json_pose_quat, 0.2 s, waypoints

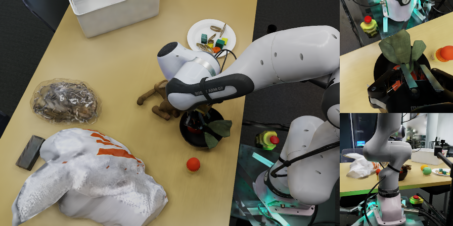R 301 -100 107, -45 19 -87, 34 94 3, 23. Camera 297 360 1074, 13 -44 -89, -96 -26 -1
{"arm": {"position": [0.301, -0.100, 0.107], "rotation": [0.244, -0.164, -0.954, -0.056], "gripper": 0.023}}

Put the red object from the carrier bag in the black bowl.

{"arm": {"position": [0.296, -0.100, 0.102], "rotation": [0.243, -0.168, -0.953, -0.058], "gripper": 0.000}}
